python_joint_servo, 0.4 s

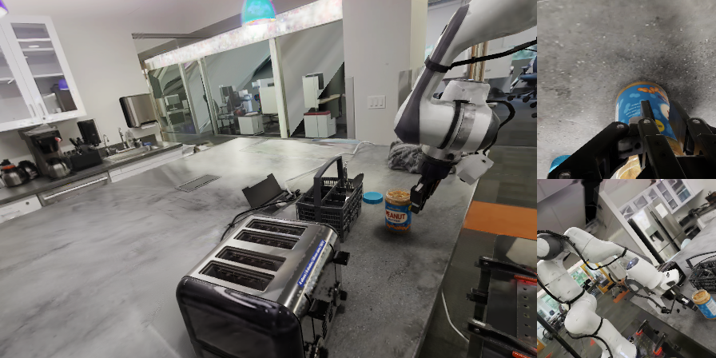R joints -20 4 -2 -158 54 177 -64, 370 -204 95, 25 -4 -97, 21 98 1, 22. Camera 222 571 502, 62 -70 -35, -77 -62 -14
arm.servo_j([-0.342, 0.067, -0.031, -2.766, 0.941, 3.082, -1.117])
arm.gripper.move(0.022)

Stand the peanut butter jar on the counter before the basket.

arm.servo_j([-0.354, 0.087, -0.029, -2.746, 0.976, 3.078, -1.169])
arm.gripper.move(0.081)
